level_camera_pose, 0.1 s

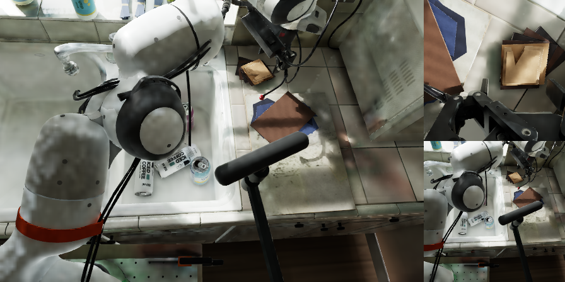R 246 653 584, 0 100 1, -47 -1 88, 76. Camera 740, 10 90 42, 99 -11 0
R562663396500600501453499588076

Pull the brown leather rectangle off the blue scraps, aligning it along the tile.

R560663394500600499453501588077
